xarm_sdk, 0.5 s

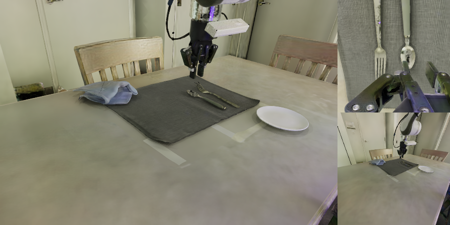R 675 -29 89, 7 -5 -100, 6 100 -4, 31. Camera 199 512 330, 65 -59 -48, -65 -76 5
arm.set_servo_cartesian([674.8, -29.4, 89.3, -177.5, 4.2, 176.6])
arm.set_gripper_position(296)

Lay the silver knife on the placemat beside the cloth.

arm.set_servo_cartesian([625.0, -88.6, 49.8, -179.8, -0.2, 176.9])
arm.set_gripper_position(422)
